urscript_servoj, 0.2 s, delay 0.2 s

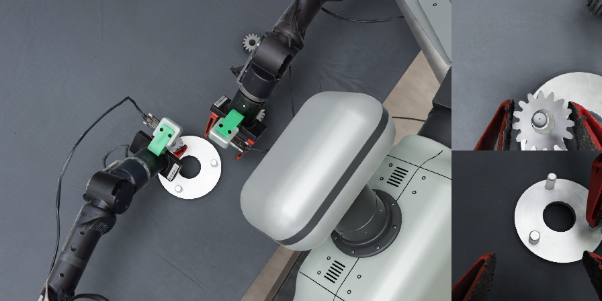R joints 13 138 -47 -32 -48 3, 295 -41 89, 1 67 -74, 100 -2 0, 68. L joints -15 148 -73 13 43 20, 386 18 51, -2 -67 -74, -100 2 0, 42. Camera 166 137 1205, 10 -14 -98, -81 -59 0
servoj([0.2222, 2.4104, -0.8265, -0.5671, -0.8409, 0.0589]) # right
rq_move(69) # right
servoj([-0.2673, 2.5869, -1.2733, 0.2278, 0.7548, 0.3555]) # left
rq_move(139) # left

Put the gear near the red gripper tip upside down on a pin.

rq_move(68) # right
servoj([-0.2206, 2.6013, -1.3190, 0.2450, 0.7390, 0.3980]) # left
rq_move(255) # left
